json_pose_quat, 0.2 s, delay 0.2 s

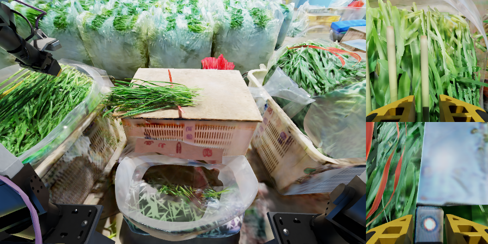R 431 -617 236, 60 -15 -79, -3 -99 16, 25. L 442 500 147, 49 -1 -87, -17 -98 -9, 18. Camera -73 -1 404, 72 2 -69, 4 -100 0
{"right": {"position": [0.431, -0.617, 0.236], "rotation": [0.080, 0.945, 0.009, 0.316], "gripper": 0.025}, "left": {"position": [0.442, 0.500, 0.147], "rotation": [0.020, -0.963, 0.094, -0.251], "gripper": 0.018}}

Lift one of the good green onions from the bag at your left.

{"right": {"position": [0.432, -0.629, 0.231], "rotation": [0.108, 0.941, -0.001, 0.321], "gripper": 0.000}, "left": {"position": [0.450, 0.498, 0.135], "rotation": [0.019, -0.962, 0.095, -0.254]}}
